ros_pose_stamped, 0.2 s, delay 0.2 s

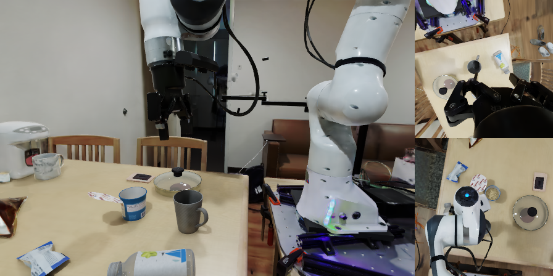R 406 134 302, -14 8 -99, 26 97 4, 89. Camera 255 610 416, 15 -96 -23, -99 -16 2
pose: {position: {x: 0.4056, y: 0.1338, z: 0.3019}, orientation: {x: -0.129, y: -0.988, z: -0.029, w: 0.074}}
gripper: {position: 0.0886}

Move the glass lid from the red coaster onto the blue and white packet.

pose: {position: {x: 0.4191, y: 0.0878, z: 0.2999}, orientation: {x: -0.129, y: -0.989, z: -0.026, w: 0.068}}
